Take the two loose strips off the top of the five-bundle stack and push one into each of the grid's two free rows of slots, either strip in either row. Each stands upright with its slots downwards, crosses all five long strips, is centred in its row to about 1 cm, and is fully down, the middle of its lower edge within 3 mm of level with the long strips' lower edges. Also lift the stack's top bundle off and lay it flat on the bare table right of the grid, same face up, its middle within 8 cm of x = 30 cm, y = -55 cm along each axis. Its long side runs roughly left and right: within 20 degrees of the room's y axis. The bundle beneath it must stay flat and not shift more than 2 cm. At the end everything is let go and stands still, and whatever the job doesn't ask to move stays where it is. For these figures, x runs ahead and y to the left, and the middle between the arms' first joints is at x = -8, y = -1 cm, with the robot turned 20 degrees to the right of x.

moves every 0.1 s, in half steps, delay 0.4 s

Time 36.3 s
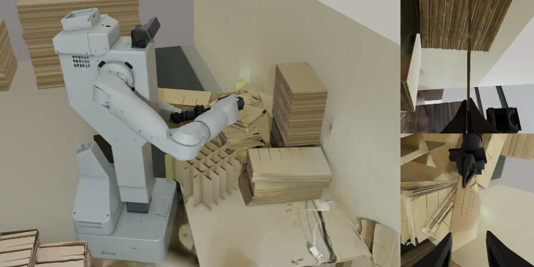C534 R525740660475556579472418550035e485701522 L515771699591472470477405521002e360764728

L446500481497536486499e510484541
L446500481497534484499e513488535
L448500479497534484499
L469502487497520492499
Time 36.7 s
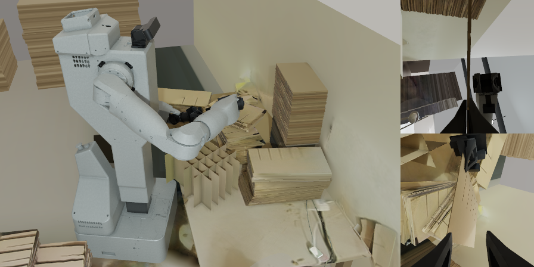C534 R525740660475556579472418550035e485701522 L504770694577460450471409530002e360759738

L475500492499518492499
L473494492497520488499
L471496489497522490499
L486496495499514494499
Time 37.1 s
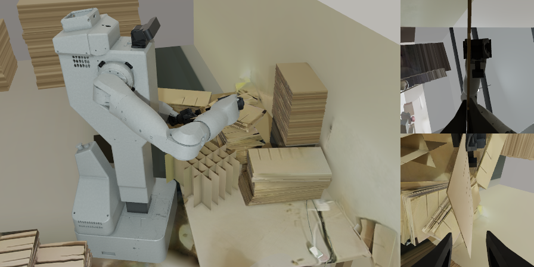C534 R525740660475556579472418550035e485701522 L493771689559451435471413539002e363757745

L488498499500510496499e521488536
L486496495497510494499e523488536
L486498495499512494499
L490498499499510494499
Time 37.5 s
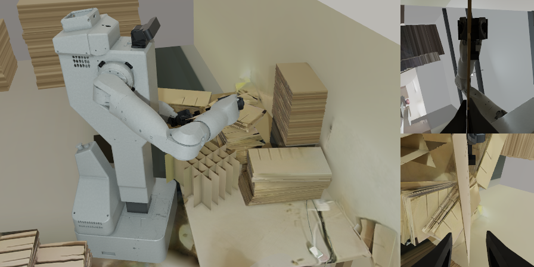C534 R525740660475556579472418550035e485701522 L487770687547447430470415544002e366755751

L492496499499508494499
L490496497500508496499
L488498495500510496499e523490528
L494498501498506496499e520490524
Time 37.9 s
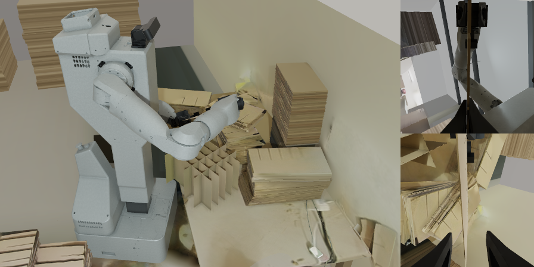C534 R525740660475556579472418550035e485701522 L483770685539445427471417547002e369754756

L502498504
L507496505
L502496504
L502496504
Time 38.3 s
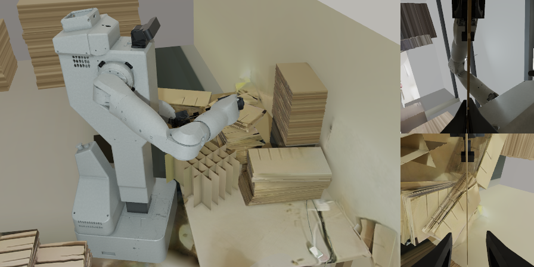C534 R525740660475556579472418550035e485701522 L481770684534443425472418550002e372753758

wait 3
R495512512
R488524527
R483530538
R479536538
R481532538 Le507492513
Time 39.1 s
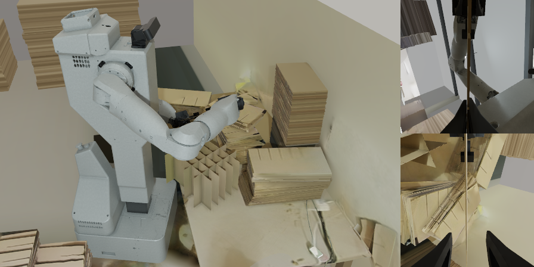C534 R525740660475557579472418550035e485701523 L481770684533443425472418550002e373752760

R481530536 Le509492515
R488518523500500500465
R495508509500500500465
R500502500500500500479
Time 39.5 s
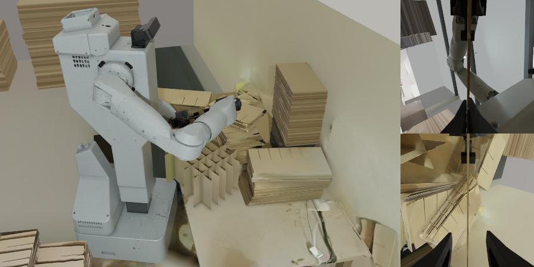C534 R522745666475557578471418550035e487704526 L481770684533443425471418550002e373752761

hold
hold
hold
L500500500500500500522
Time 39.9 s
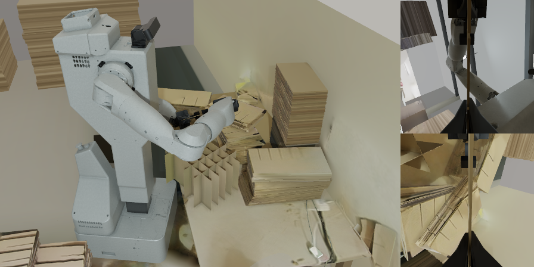C534 R520748670474556579471418549002e488707529 L482770685533443425471418549002e374752762

L500500500500500500522
L500502498502500502516
hold
hold
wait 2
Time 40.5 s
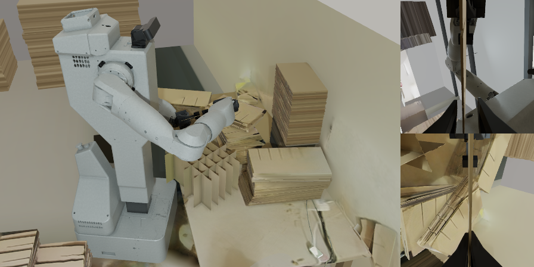C534 R520749670475557578471418550002e488707529 L481770685533443425471418550022e374752762

R501486490 L490518523500498500519
R504474480 L480536544500498502519
R508474475 L476544546502498504510
R498478474493498493498 L486532519511486511506
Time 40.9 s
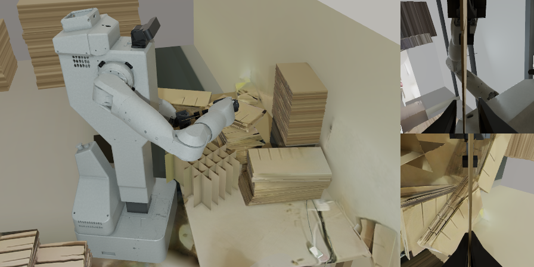C534 R520749670475557578471418550002e488707528 L482770685533443425471418549022e374751762

R484484475485494487498 L496512496513476515505
R464492479478492482498 L494500478510472519508
R458500482476490480498e501476494 L493502470510470521505
R453504486474488478498e502482498 L496502472512470519508
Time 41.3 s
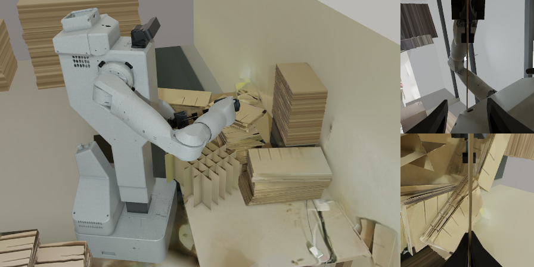C534 R521746666475558578471419551002e487704526 L479776691536445425472417547041e372749763

R451508486474490480498 L496498474512470519505
R451506486474490480498 L500498476512468519508
R453500486474488478498 L500494474512468519505
R455500488474488478498e511488513 L500498476512468519508
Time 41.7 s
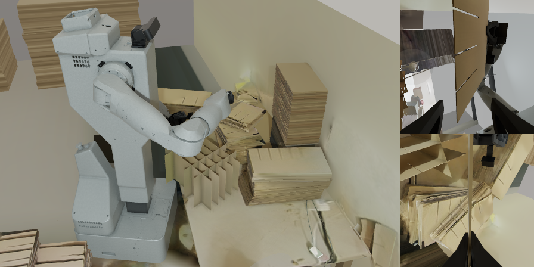C534 R515746661480572566459433561002e487698524 L480778687557459429475409532050e361746758

R453502488476488478498e511500515 L500496476512468519505
R447510491476490482498 L502496478512468519508
R445512487474488480498 L500494474512470517505
R469500495485492487498e512506517 L499496486507482509500
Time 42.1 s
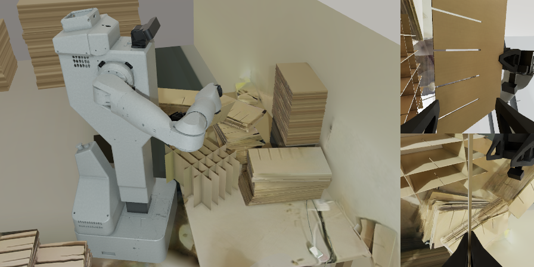C534 R507748657488587548445454570002e489693525 L481778683576476440482403517059e348743748

R476492498489494487498e510518517 L499496488507484509506
R473508490485496489498 L503498486509482511506
R459514492483492491498 L501500488509480511500e486496475
R474502502491494495498e510518519 L499494488503488506500e498498498
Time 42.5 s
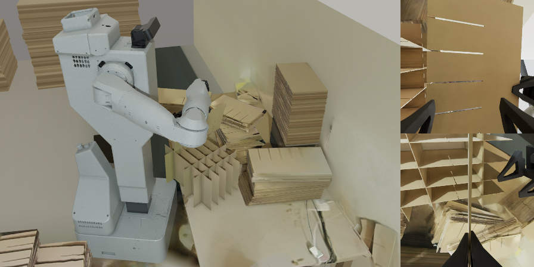C534 R497750654498595532436475572002e492692528 L482778678589491456493400506067e339741736

R488496501493496493498e505526514 L500498496
R486506497491496495498 L502498504
R479510494490496495498 L500500502
R478502498491494495498e505518516 Le513498533
